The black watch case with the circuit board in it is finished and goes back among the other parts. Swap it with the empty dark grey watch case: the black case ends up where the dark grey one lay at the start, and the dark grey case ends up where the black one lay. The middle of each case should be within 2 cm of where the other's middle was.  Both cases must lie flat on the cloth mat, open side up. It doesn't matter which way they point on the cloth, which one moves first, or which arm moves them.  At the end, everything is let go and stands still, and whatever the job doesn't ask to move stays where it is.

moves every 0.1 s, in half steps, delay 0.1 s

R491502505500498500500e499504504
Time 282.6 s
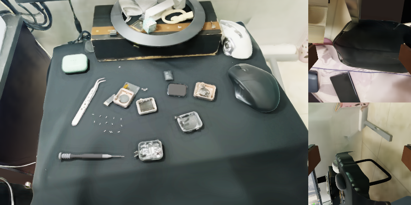C560 R631596259487539591508592461074e624558109 L388590263493596528598502520075e442568197

R463504519502490500500e498516516
R424506535504482503500e495530534
R387504550508472501500e492542551
R351498562510462500500e490554569
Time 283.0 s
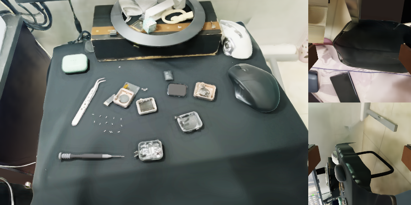C560 R619597265477538590511593464074e623562115 L388590263493596528598502520075e442568197

R320488568514456498500e489560587
R296476566519448495500e486562603
R277466557524440489500e484562619
R269456544529436484500e484556635
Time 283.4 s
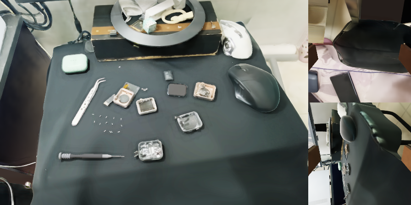C560 R578594278447529579525595482074e620574134 L388590263493596528598502520075e442568197

R268452526533432481500e482548647
R274452508538430473500e482538657
R291458493543430468500e481524665
R317470480546428464500e481510669
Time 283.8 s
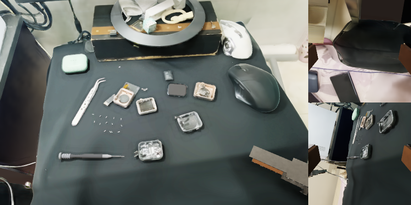C560 R529585281417525549541588524074e616583166 L388590263493596528598502520075e442568197

R348488477547432459500e481494669
R381504482549436455500e483480663
R417520489547440455500e487468656
R450530507546446452500e488456646
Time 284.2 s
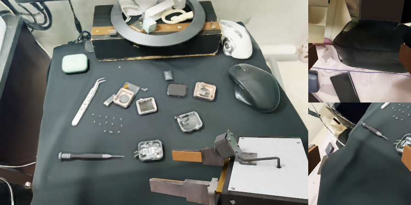C560 R498585276411542515539557572074e613581200 L388590263493596528598502520075e442568197

R478534523544454452500e490448634
R499532536539460455500e492444618
R515528547535466459500e493444602
R525520550528474464500e495448584
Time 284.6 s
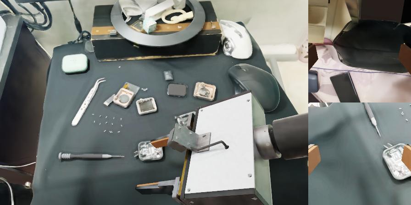C560 R495593281428569504523519595074e610571227 L388590263493596528598502520075e442568197

R527514547523482469500e496454566
R525508538517488478500e497466546
R515504522508492487500e498480526
R507500509503496494500e499492510
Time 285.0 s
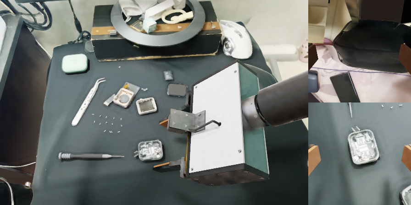C560 R500596289442581507513501599074e610563240 L388590263493596528598502520075e442568197

hold
hold
hold
hold
R492506501499494496476
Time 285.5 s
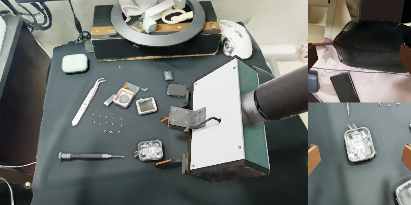C560 R500595290443582507512500599074e609561241 L388590263493596528598502520075e442568197

R482512499500488490476
R478510501500486488491
R480510501500484488500
R484514500500484488500
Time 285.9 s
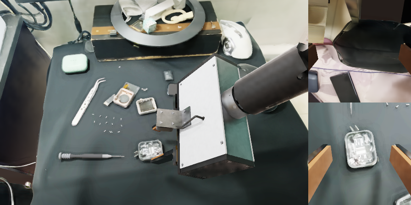C560 R497598290449586501503500600052e603556244 L388590263493596528598502520075e442568197

R488518500500484488500
R488518500500486488500
R492510501501492492500
R496510499
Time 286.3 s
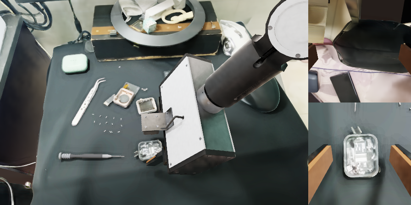C560 R494602290457590496492500600052e596550247 L388590263493596528598502520075e442568197

R500516500
R500516500
R500510500
R500508498
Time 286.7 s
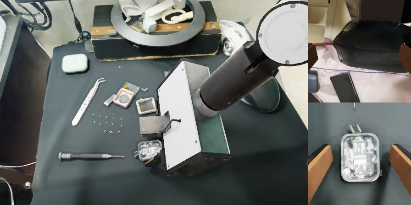C560 R494604290457590496492500600052e595550247 L388590263493596528598502520075e442568197

R500504498500500500473e491504493
R500502500500500500473e491502493
R498500500498500500490
R500500500500500500491
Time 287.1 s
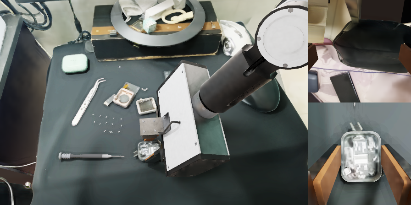C560 R494605290457590496492500600034e595551246 L388590263493596528598502520075e442568197

R500500500500500500491
R500500500500500500491
R500474500
R500450500
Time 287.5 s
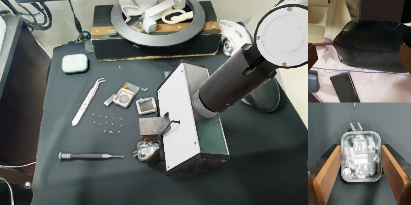C560 R494604290457590496491500600034e595550246 L388590263493596528598502520075e442568197

R500466502
R500492502
hold
hold
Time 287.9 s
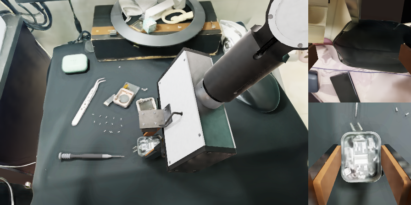C560 R494599290457590496491500600034e595549247 L388590263493596528598502520075e442568197

R508500503500498500490e500500500
R529500508500492500490e508506499
R556500517500484498490e519514497
R577502526500480498490e527518496
R593504528500480500490e533522493
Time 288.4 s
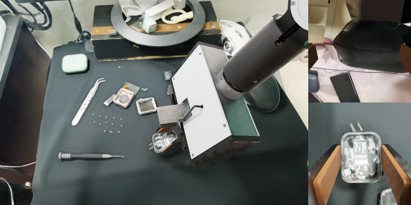C560 R503599292459591493482500598034e598551247 L388590263493596528598502520075e442568197

R599506525500480502490e536526489
R594508522500482502490e534522491
R579508516498488500490e527516494
R549504509500492500490e517510496
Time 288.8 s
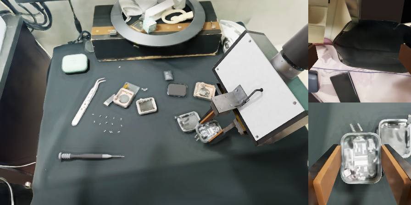C560 R523600297460591486468500595034e604556245 L388590263493596528598502520075e442568197

R517500505e507504497
hold
hold
hold
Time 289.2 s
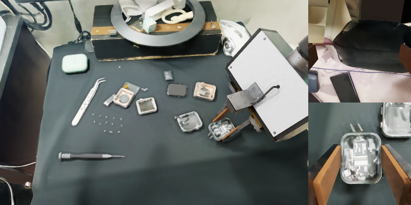C560 R527601298460591486466500594034e606557245 L388590263493596528598502520075e442568197

hold
R500510500498502500490
R500518500
R500516498
R500514498
R502514500
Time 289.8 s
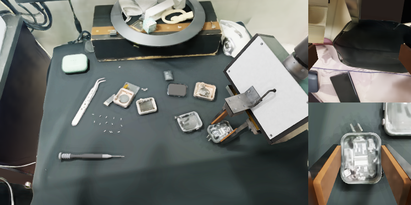C560 R527603298460591485466501594034e606557244 L388590263493596528598502520075e442568197

R502508500500500500515
R500504500500500500515
R500502500500500500507
hold
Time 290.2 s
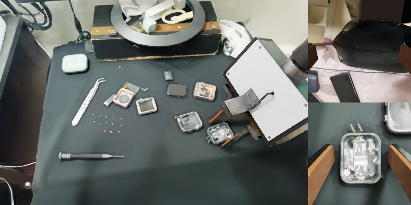C560 R527605298460591485467501594048e606557244 L388590263493596528598502520075e442568197

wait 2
R500472500500500500506
R500446500500500500505
R498464502
R498490502
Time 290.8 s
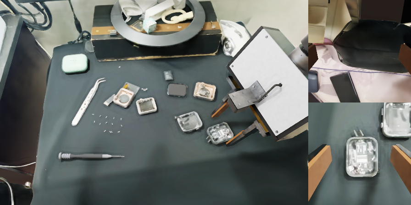C560 R527599298460591485466501594053e606556245 L388590263493596528598502520075e442568197

hold
hold
R482500509e487488508
R441498528e458458522
R416498536e437436529
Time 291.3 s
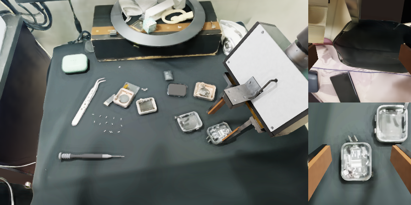C560 R524598300460591485467501594053e603554246 L388590263493596528598502520075e442568197

R434498524e448446521
R472498508e478478509
R496498501
hold
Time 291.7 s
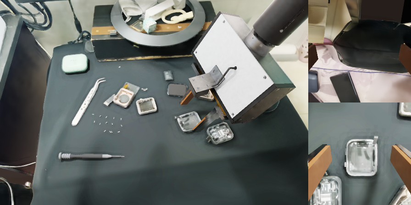C560 R513598304460591485467501594053e595545250 L388590263493596528598502520075e442568197

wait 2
R500512502
R500520502502500500500
R502520500
R502512500
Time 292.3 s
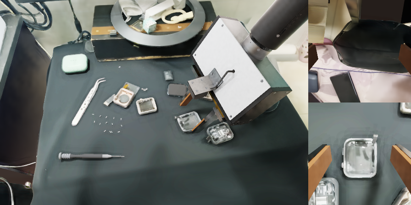C560 R513601304460591486467500594053e595546250 L388590263493596528598502520075e442568197

R500512500
R500516500
R500516498
R500510498
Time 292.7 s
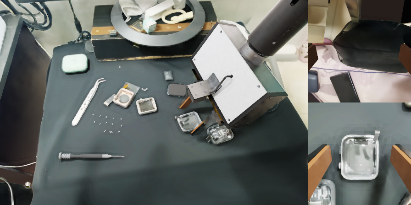C560 R513604305460591486467500594053e595546249 L388590263493596528598502520075e442568197

R500508500
R500506500500502500472
R500502500500502500472
R500500500500500500489
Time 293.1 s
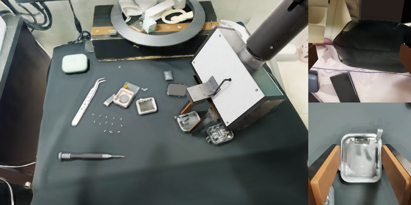C560 R513605304460591486467500594036e595547249 L388590263493596528598502520075e442568197

R500500500500500500491
R500500500500500500491
R500500500500500500491
R500474500
R500450500
R500468502
R500492502
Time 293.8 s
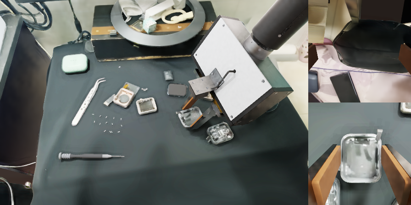C560 R513599304460591486467500594035e595546249 L388590263493596528598502520075e442568197

hold
hold
R460504470e476502484
R386512414e432504455
R372512400498500500490e425502448
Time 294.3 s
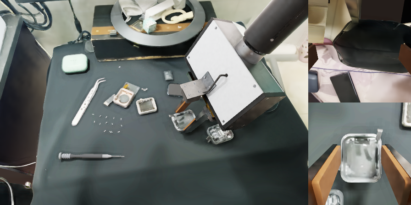C560 R506600299460591487468500595035e592546248 L388590263493596528598502520075e442568197

R436504444e461500474
R488500486
hold
hold
